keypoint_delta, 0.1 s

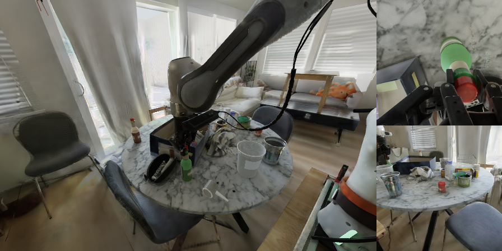R -25 348 464, 0 100 0, -69 0 -73, 28. Camera 503, -2 44 90, 100 4 0

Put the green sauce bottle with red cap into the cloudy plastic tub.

R503500499481500480519500520
